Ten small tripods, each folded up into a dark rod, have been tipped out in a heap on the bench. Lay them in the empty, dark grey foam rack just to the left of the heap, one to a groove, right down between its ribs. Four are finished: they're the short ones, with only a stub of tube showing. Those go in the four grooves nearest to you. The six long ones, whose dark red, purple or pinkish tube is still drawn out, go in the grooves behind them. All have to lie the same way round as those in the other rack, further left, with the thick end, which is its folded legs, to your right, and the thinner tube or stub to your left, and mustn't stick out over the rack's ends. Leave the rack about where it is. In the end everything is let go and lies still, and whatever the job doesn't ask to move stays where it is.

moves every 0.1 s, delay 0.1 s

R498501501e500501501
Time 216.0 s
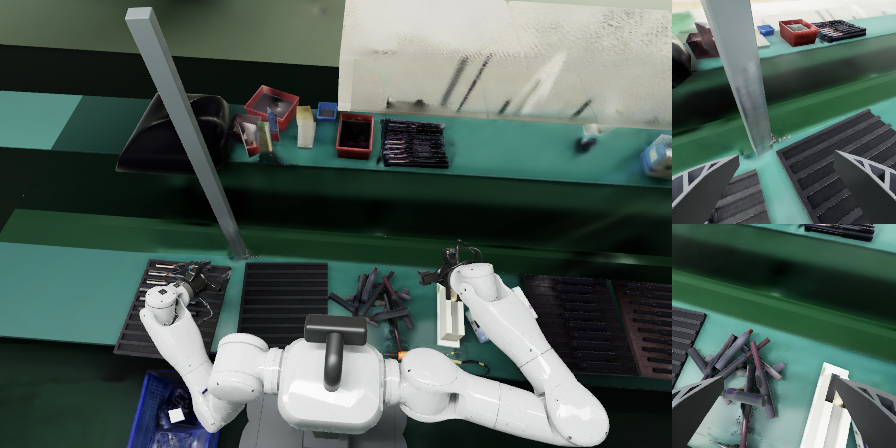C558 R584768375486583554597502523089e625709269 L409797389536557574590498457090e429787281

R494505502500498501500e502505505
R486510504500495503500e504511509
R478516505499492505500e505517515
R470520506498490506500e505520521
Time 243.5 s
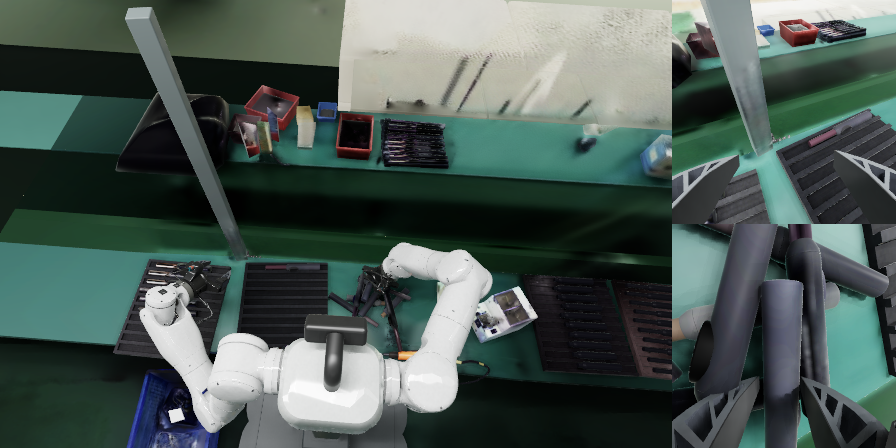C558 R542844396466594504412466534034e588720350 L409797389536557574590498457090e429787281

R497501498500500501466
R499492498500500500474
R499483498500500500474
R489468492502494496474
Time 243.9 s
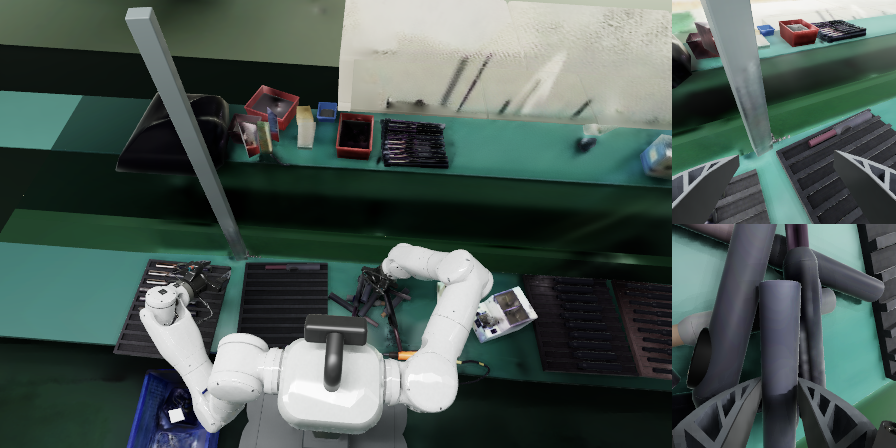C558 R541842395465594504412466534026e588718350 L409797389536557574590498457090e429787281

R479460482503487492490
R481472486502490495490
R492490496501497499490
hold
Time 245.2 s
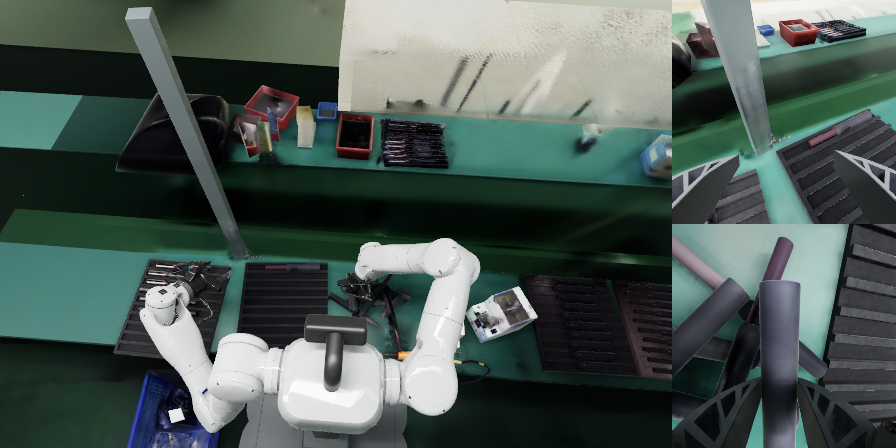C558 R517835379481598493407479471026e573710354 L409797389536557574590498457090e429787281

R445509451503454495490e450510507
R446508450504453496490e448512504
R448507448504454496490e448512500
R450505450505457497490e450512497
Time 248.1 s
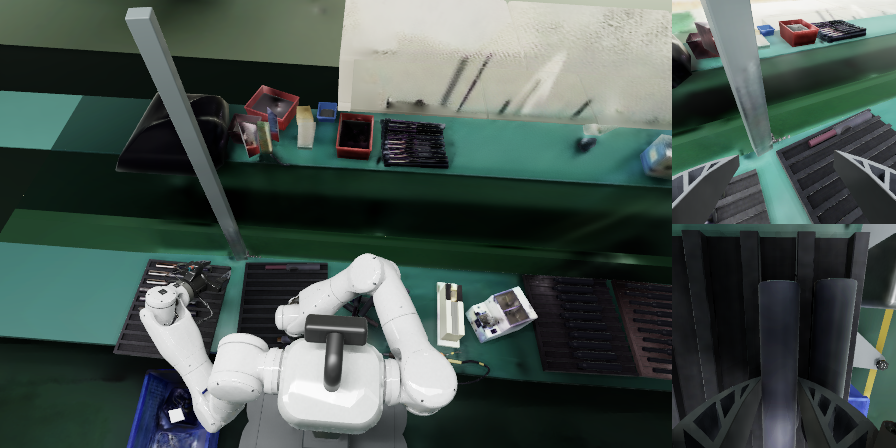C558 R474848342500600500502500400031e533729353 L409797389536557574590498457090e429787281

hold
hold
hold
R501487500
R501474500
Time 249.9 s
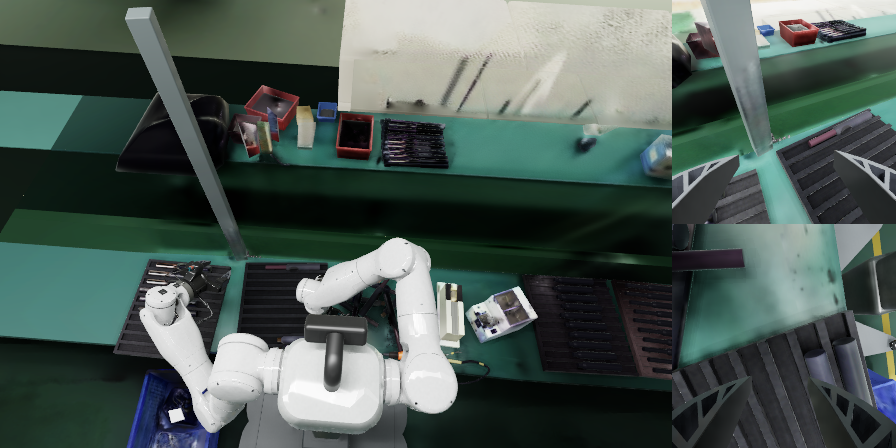C558 R505834359508599493454497411045e557713356 L409797389536557574590498457090e429787281

R618497551497551492500e573484491
R614495534497550494500e571486484
R599495517497546496500e563490480
R575497506497536498500e548494480
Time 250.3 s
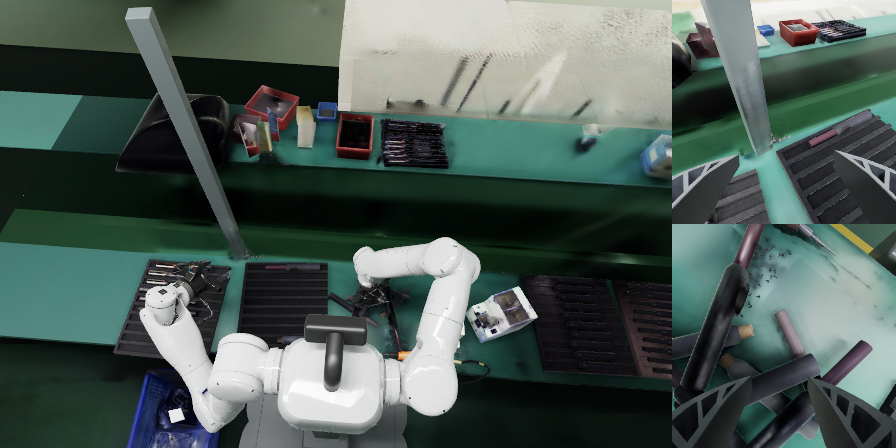C558 R549833372508598481407500462045e581708352 L409797389536557574590498457090e429787281

R545498501498522499500e529497486
R518499501500509500500e512498494
R504499502
R500500501
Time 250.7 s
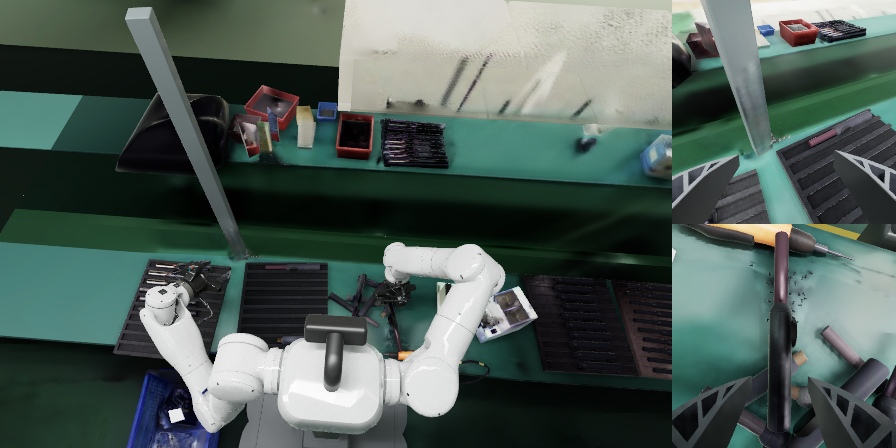C558 R560833371504598478402500480045e590707347 L409797389536557574590498457090e429787281

hold
hold
R500506499
R501512498
R501515496
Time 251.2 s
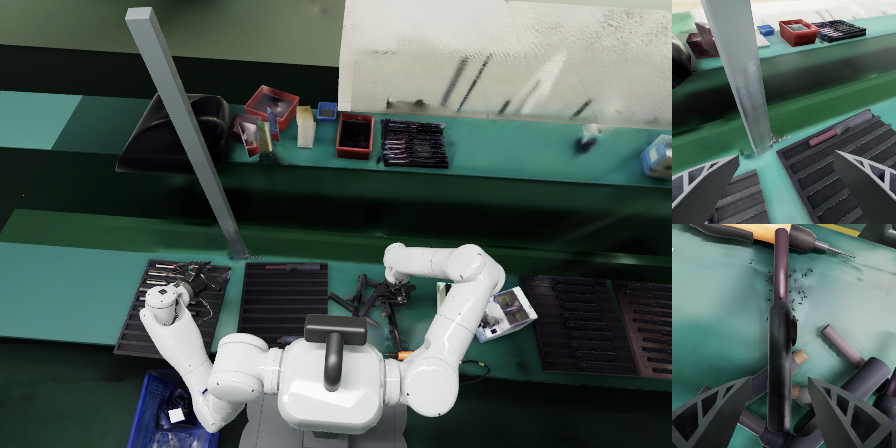C558 R560834371504598479402500481045e590707347 L409797389536557574590498457090e429787281

R501515497
R501513497
R501513497
R501514497
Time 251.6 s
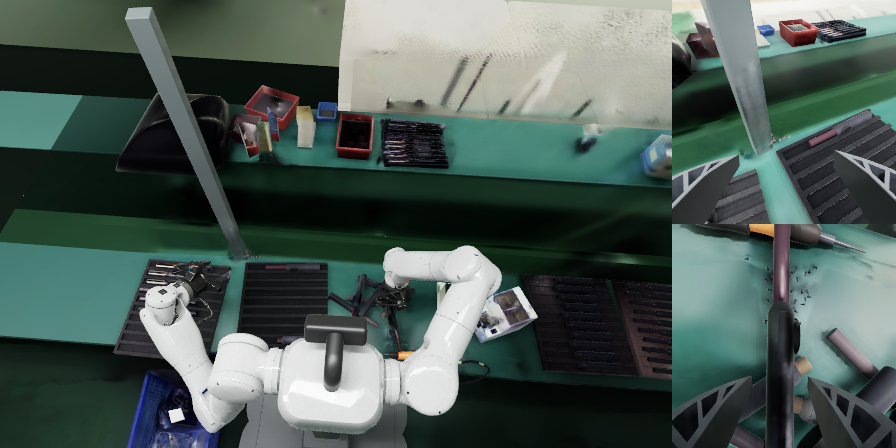C558 R561839370504598479402500481045e590711348 L409797389536557574590498457090e429787281

R501515497
R500515497e493508504
R500510498e494505503
R501507498
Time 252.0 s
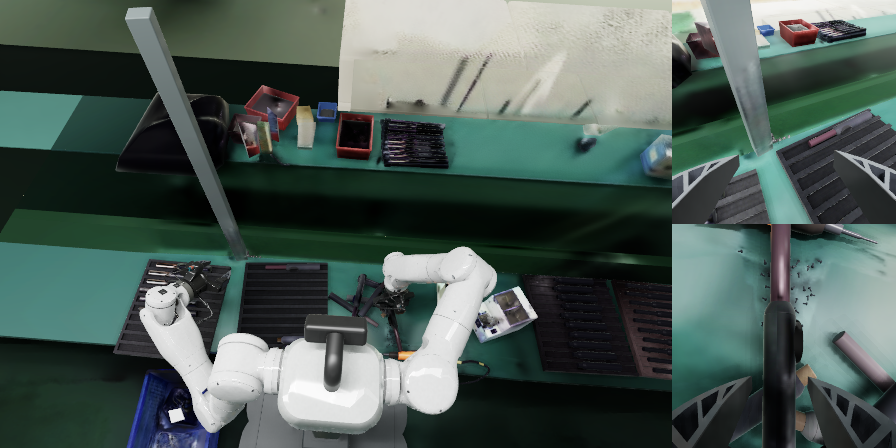C558 R561845369504598479402500481045e589715349 L409797389536557574590498457090e429787281

R501508498
R500506498500500500460
R500502499500500499460
R500500501500500500468
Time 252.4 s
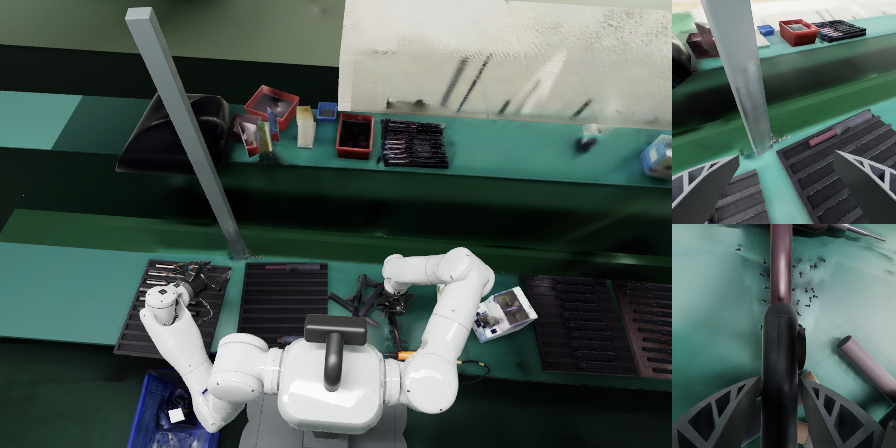C558 R561847368504598479402500481029e588716350 L409797389536557574590498457090e429787281

R500500501500500500475
R500500500500500500475
R500500500500500500475
R500491500
R500482500
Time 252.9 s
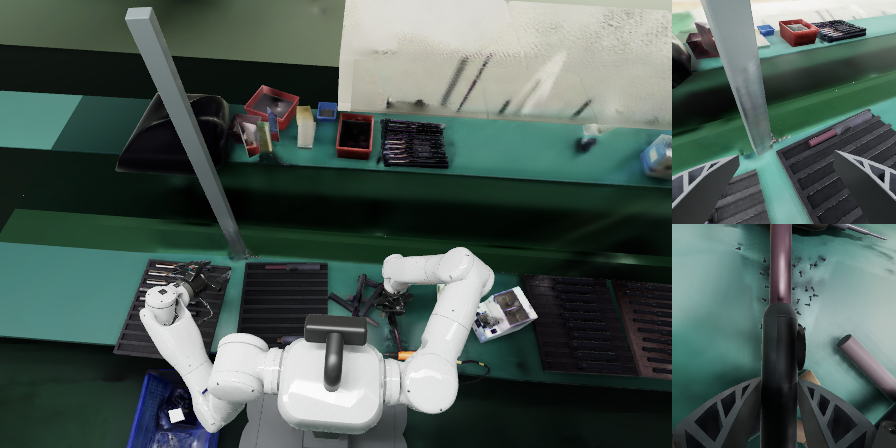C558 R561846368504598479402500481026e588715350 L409797389536557574590498457090e429787281

R500469501
R500460500
R486456507503508501490
R472456512506515503490
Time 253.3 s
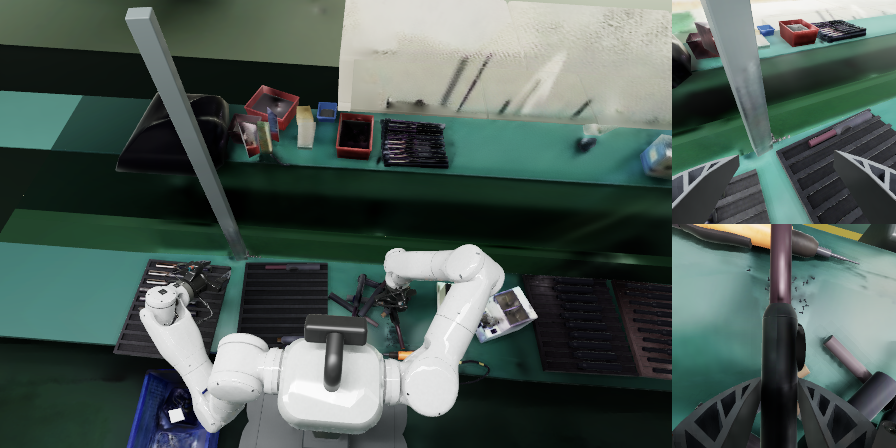C558 R560834369504598479401500484026e590707347 L409797389536557574590498457090e429787281

R479474509505530499490
R492491504502545494490
R501500499499550491490
R501499500499549491490
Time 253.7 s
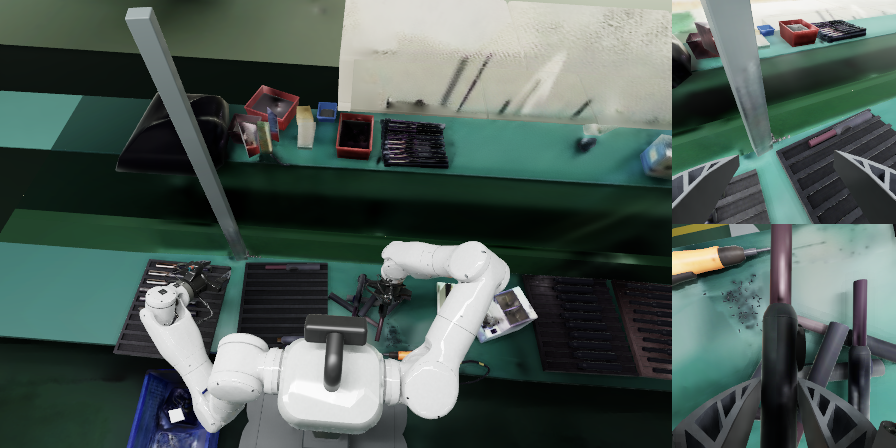C558 R554825371499599483407505535026e590700345 L409797389536557574590498457090e429787281

R499499501500527495490
R498499501500506499490
hold
hold
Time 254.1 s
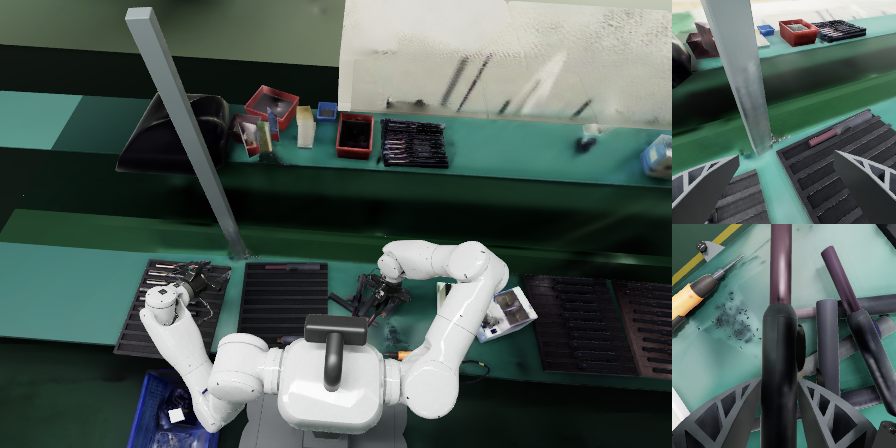C558 R554825372499599483424511564026e589700346 L409797389536557574590498457090e429787281

R498500501
R498500501
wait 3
R497501503501501500490e498501501
R490504512502505500490e491504506
R480508525504510500490e481509511
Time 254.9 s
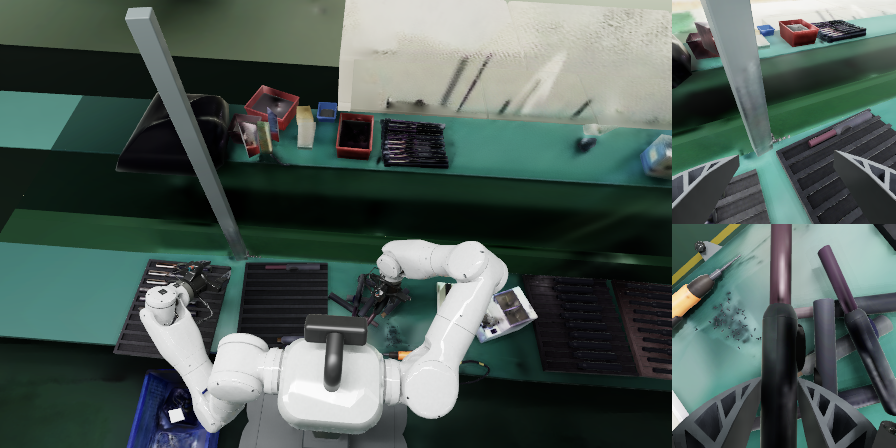C558 R553825373499599483425510565026e588701347 L409797389536557574590498457090e429787281

R468512537506513501490e472514516
R456515544507516502490e464519518
R444516547508519503490e458524517
R432516545508520505490e453528515
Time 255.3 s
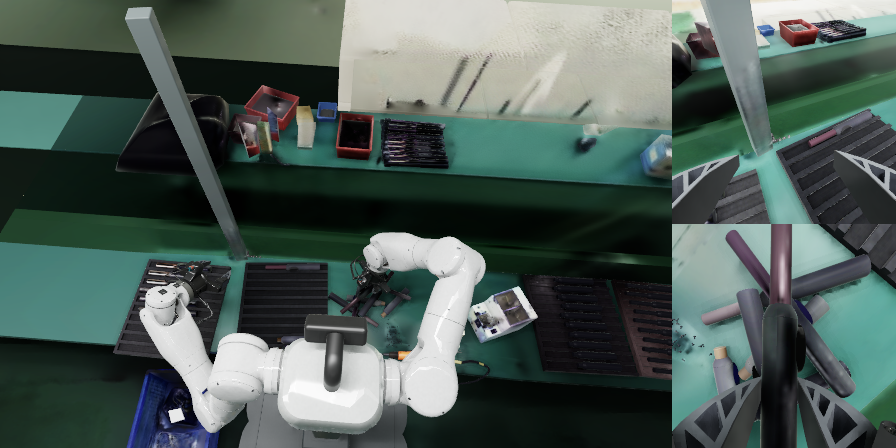C558 R540831388495600492441503581026e577707353 L409797389536557574590498457090e429787281

R422515539507520507490e450531511
R416514531505520508490e449533507
R414511521503520509490e450533502
R416508512501520510490e453530497
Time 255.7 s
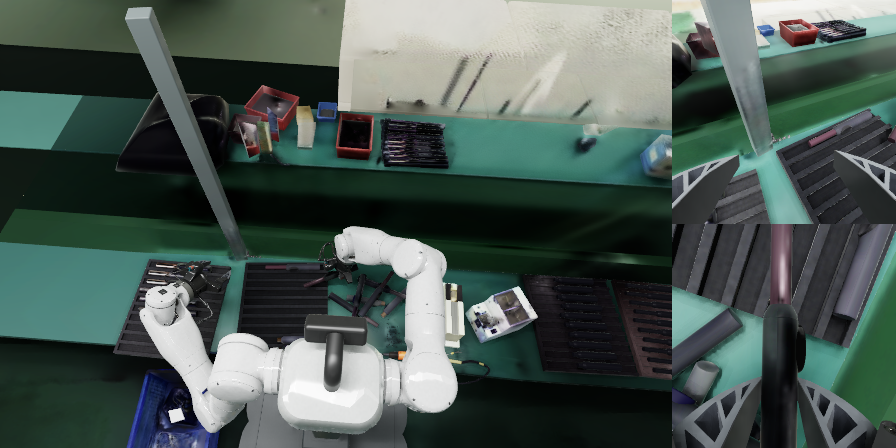C558 R509836403485599503469492595026e558719357 L409797389536557574590498457090e429787281

R424505504500518509490e458526494
R437502499499514507490e466522492
R452501496498510506490e475516493
R471500498499507504490e485509495
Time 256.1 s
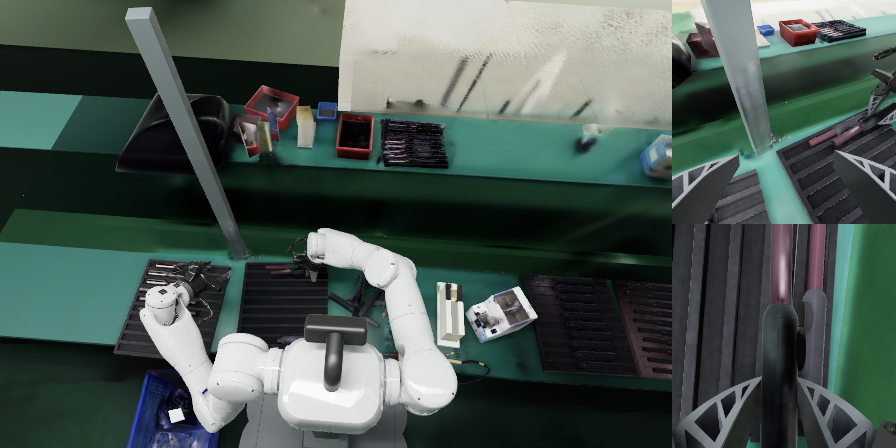C558 R481838405474596507494491599026e543729356 L409797389536557574590498457090e429787281

R489500500500503502490e494503498
R498499501
R502500502
R502500502
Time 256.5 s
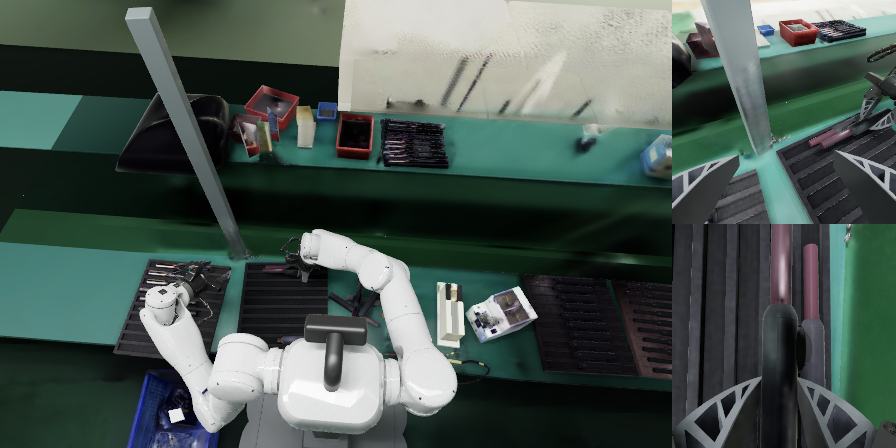C558 R475838405471596507498492600026e539731355 L409797389536557574590498457090e429787281

R502500502
R502500502
R502500502
R501500502
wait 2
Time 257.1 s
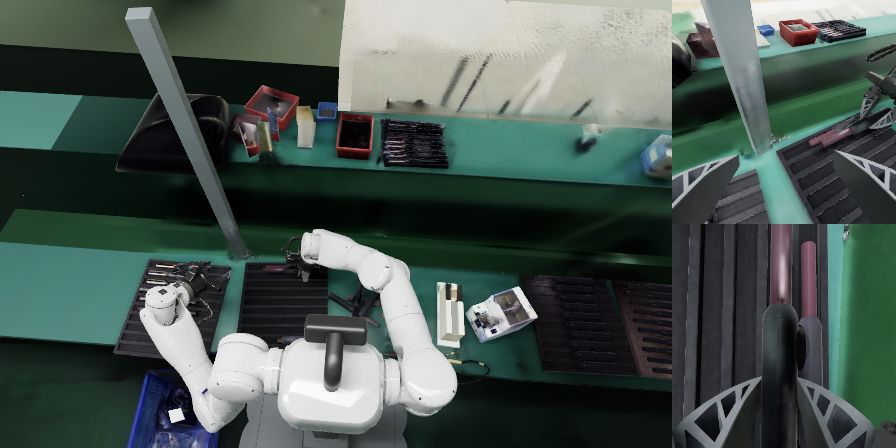C558 R476838405472596508498491600026e539731355 L409797389536557574590498457090e429787281

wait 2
R500506499
R500512500500499499490
R501516499
R500510500
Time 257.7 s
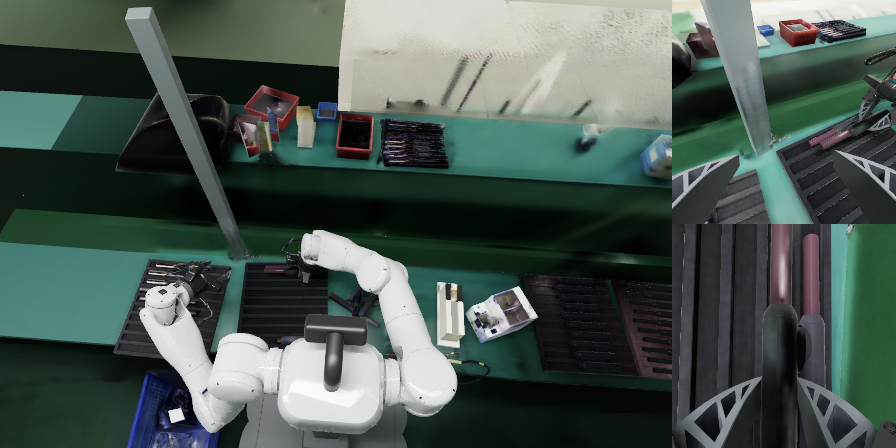C558 R476841405472596508498491600026e538733354 L409797389536557574590498457090e429787281

R500510500
R499512500
R500515499
R500511499
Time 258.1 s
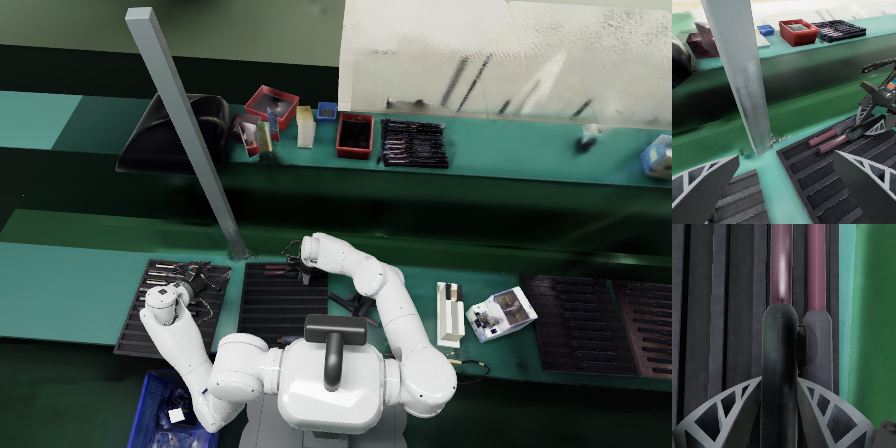C558 R476846405472596508497491600026e536738353 L409797389536557574590498457090e429787281

R500508500
R499504500500500500514e502508498
R500502499500500500509e503506499
R498499499499501501507
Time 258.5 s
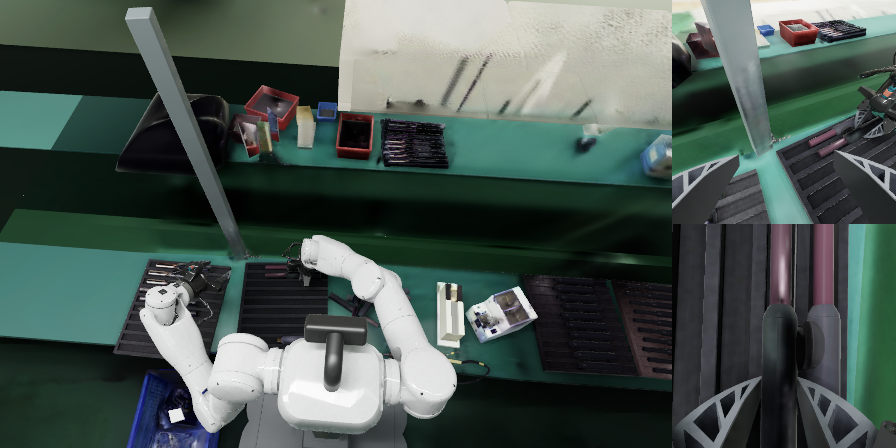C558 R476848406473596508497491600035e535741352 L409797389536557574590498457090e429787281

hold
hold
R499501498
R499488499
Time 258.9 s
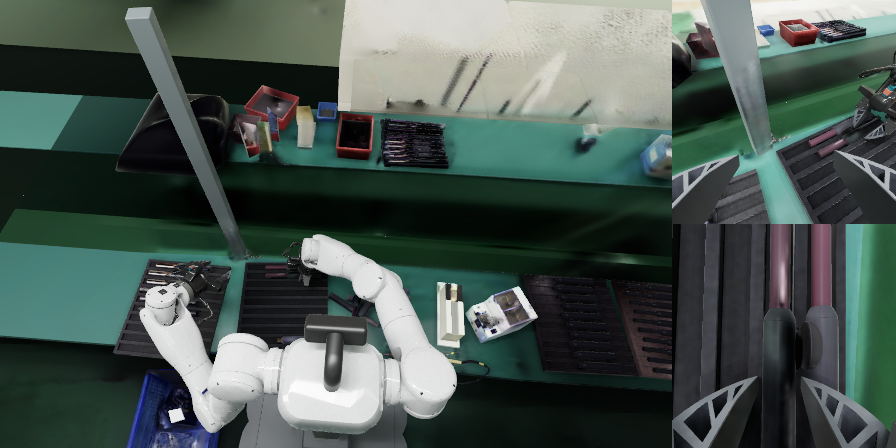C558 R476848406473596508497491600034e537739353 L409797389536557574590498457090e429787281

R499474499
R515461500500493497511
R530457495500485494511
R524473498501490495507
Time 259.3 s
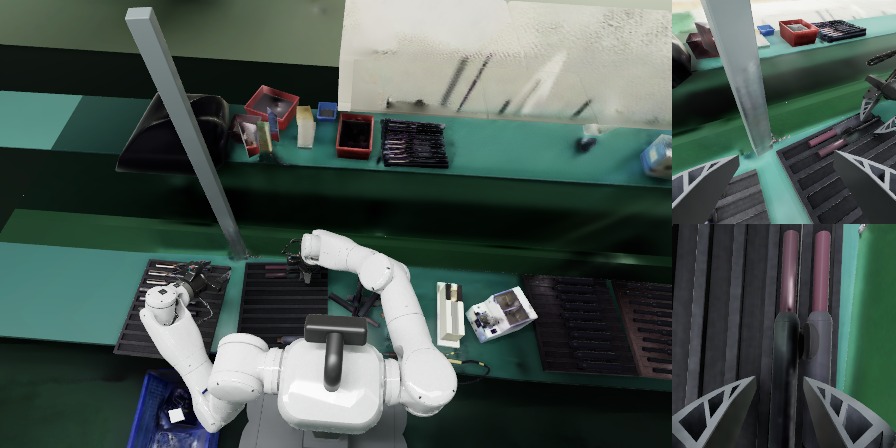C558 R479838404475597505490492599041e540732355 L409797389536557574590498457090e429787281

R510492500500497498500
R503502499
R502501501
hold
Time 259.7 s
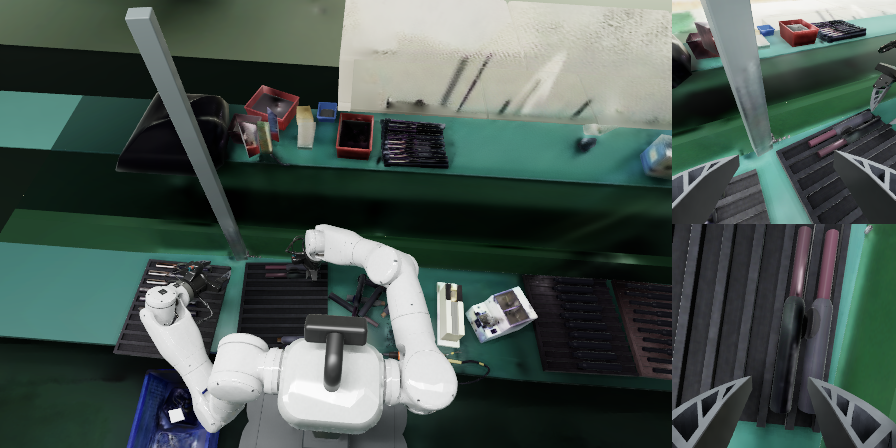C558 R483833403477597503484493598045e544724357 L409797389536557574590498457090e429787281

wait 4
R502500501501499500500e502499500
R508500504503494500500e506497501
R517499507505488499500e511494502
R526498509506483498500e516491503
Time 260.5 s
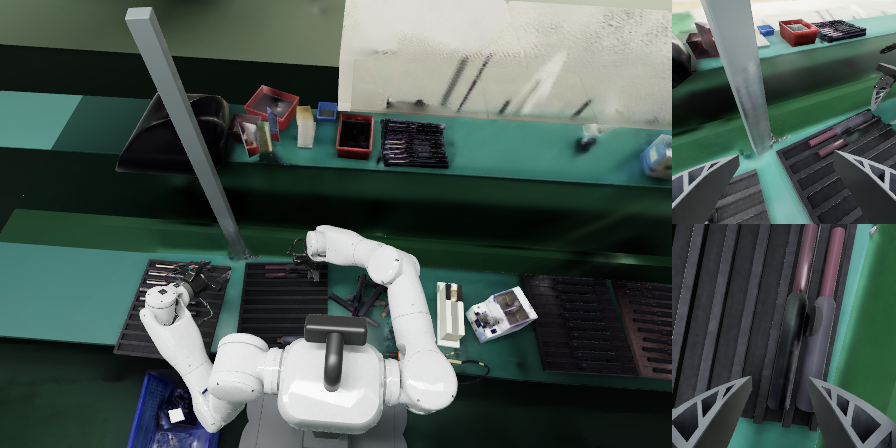C558 R485833404477597505477490597045e546724357 L409797389536557574590498457090e429787281

R532498506506478497500e520489503
R538498503505475496500e524487503
R543498497504472496500e526486502
R547498491502470495500e528484501
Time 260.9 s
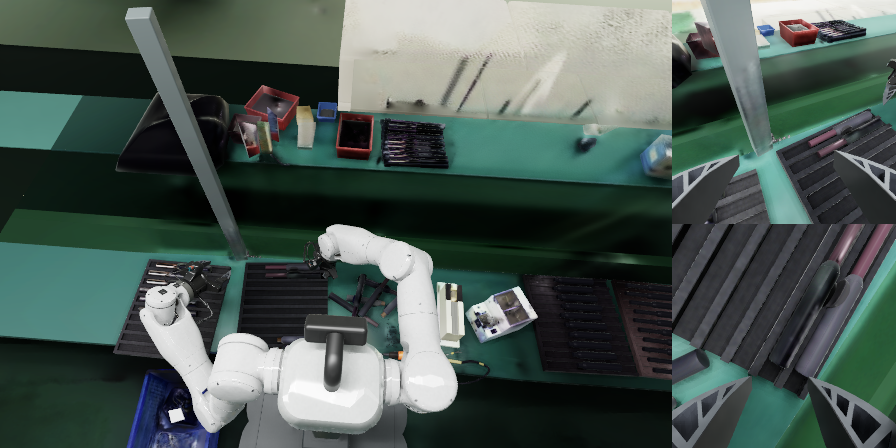C558 R498833405480598505445484582045e553720358 L409797389536557574590498457090e429787281

R550498485500470494500e528485499
R550498481498471494500e527486498
R549498479496473494500e525487497
R546497479496476493500e522488496
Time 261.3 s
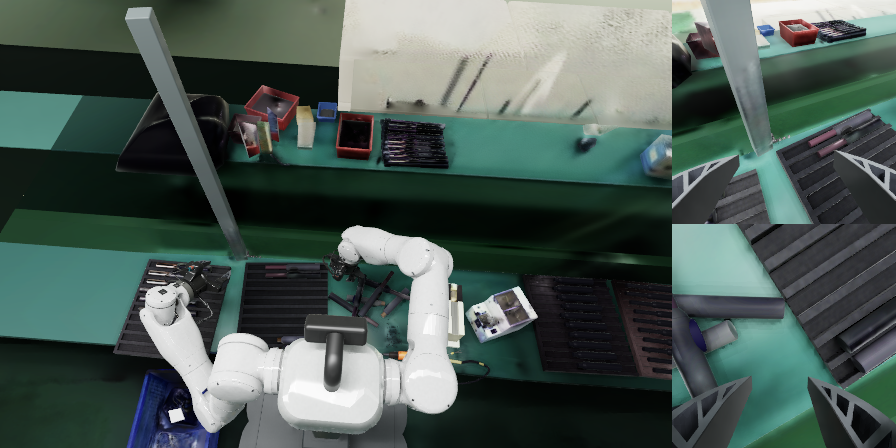C558 R520833396489599495411492545045e565713357 L409797389536557574590498457090e429787281

R540496481496480494500e519490496
R530496485497486496500e515492497
R519497492498492498500e509495498
R507498497499497499500e504498499
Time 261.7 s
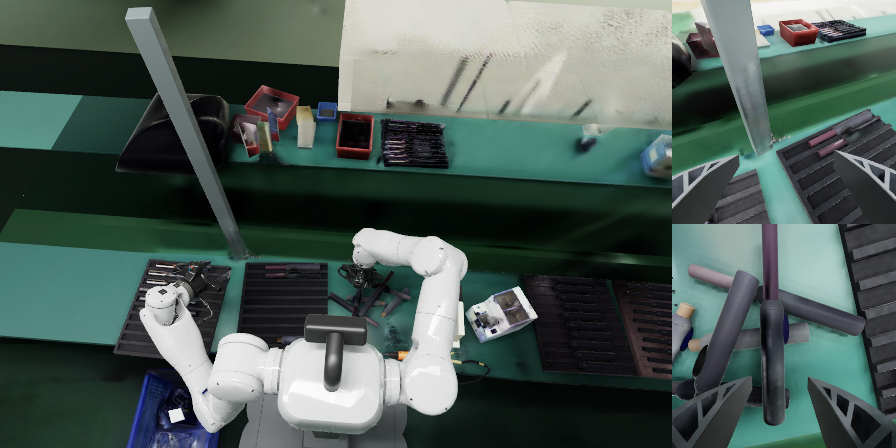C558 R532832390497599489403500526045e571710355 L409797389536557574590498457090e429787281

hold
hold
hold
hold
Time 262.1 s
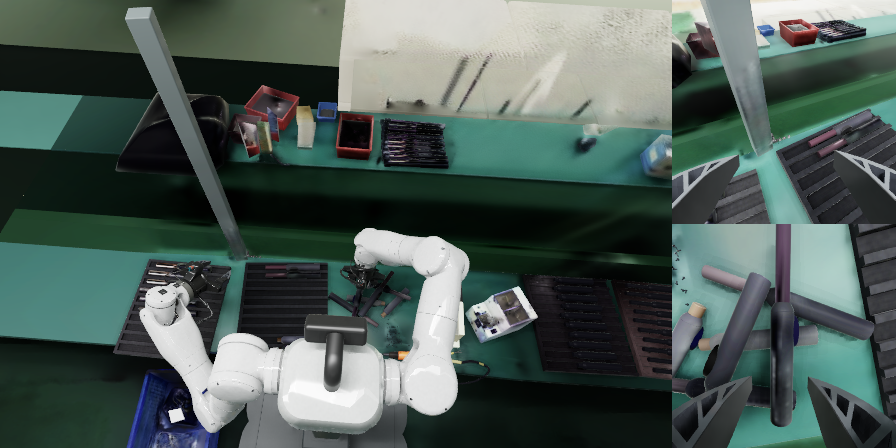C558 R533832390498599488403501524045e571710355 L409797389536557574590498457090e429787281

R498506500
R499512499
R499515497
R500515498
R500513498
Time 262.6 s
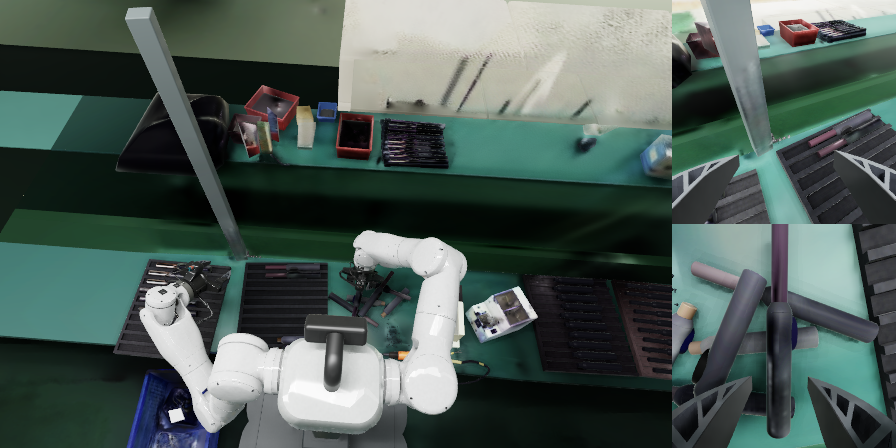C558 R532836389497599489403500524045e571713356 L409797389536557574590498457090e429787281

R500514499
R500515499
R501516498
R500515498
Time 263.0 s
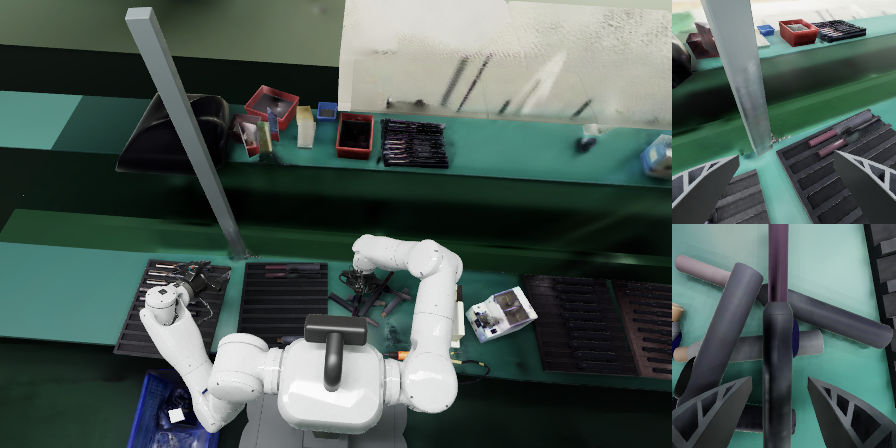C558 R532841389497599489403500524045e569717356 L409797389536557574590498457090e429787281

R500510498
R500508499
R501508500
R501506499500500501460
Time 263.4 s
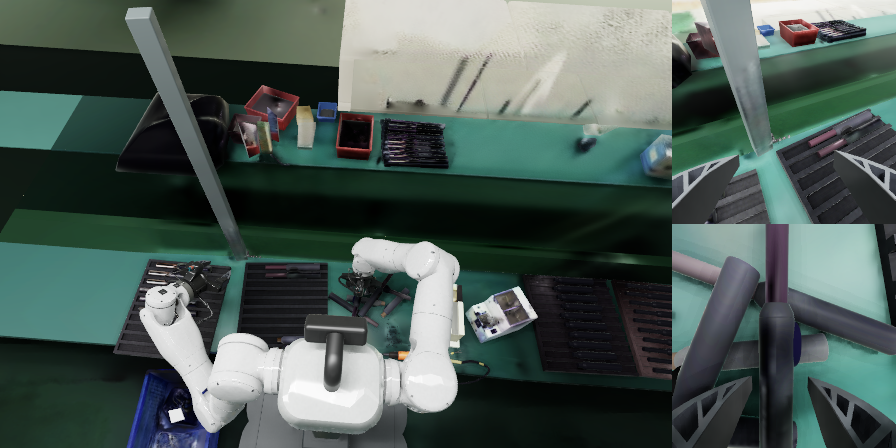C558 R532845388497599489403500524045e569720357 L409797389536557574590498457090e429787281

R501503499500500501460
R502501500500500500468
R501501500500500499474
R501501499500500499474
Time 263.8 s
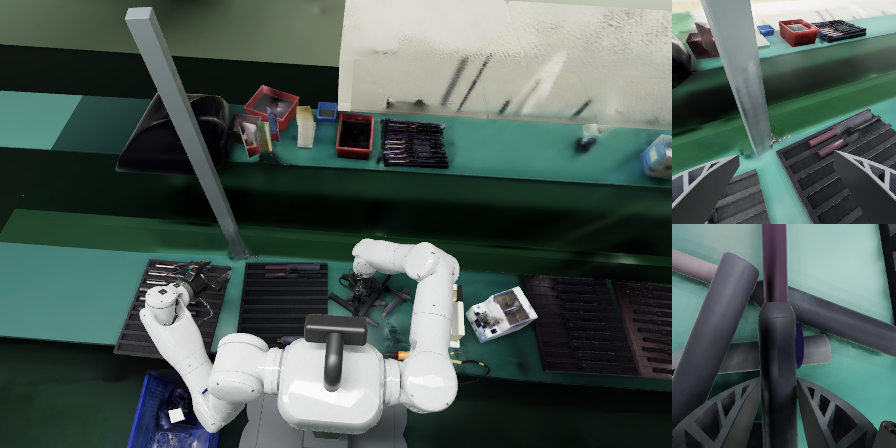C558 R532846388497599489403499524026e569721357 L409797389536557574590498457090e429787281

R501501499500500500474
R501491499
R501482500
R485468504501508500490
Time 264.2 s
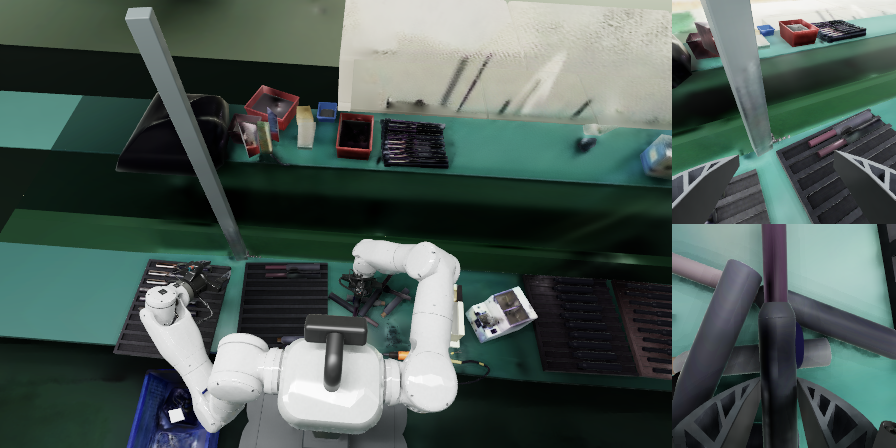C558 R532844387497599488403500524026e569719356 L409797389536557574590498457090e429787281

R469459505502516500490
R459454505503517501490
R460455505503517501490
R475472503502510501490
